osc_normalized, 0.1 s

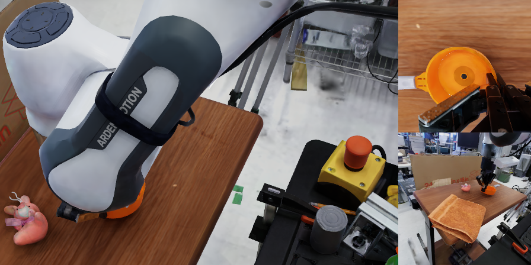R 555 30 39, -1 -7 -100, -7 100 -7, 5. Camera 222 406 755, 28 -59 -75, -90 -43 0

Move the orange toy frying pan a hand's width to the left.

[-0.001, -0.001, -0.007, 0.000, 0.000, 0.000, 1.00]
